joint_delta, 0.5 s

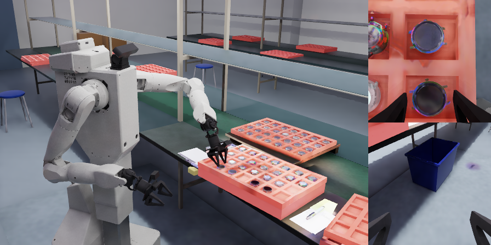R joints 30 -4 -2 126 -5 -26 0, 453 -242 48, 95 1 -33, 1 -100 0, 89. L joints 75 49 -93 -106 114 39 -43, 608 103 105, 43 -21 -88, -44 -90 0, 51. Torso joints -345. Base. Camera 1086 -1548 952, -36 87 -34, 92 38 0

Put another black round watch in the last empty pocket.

L524451514565519532510499 B500500500
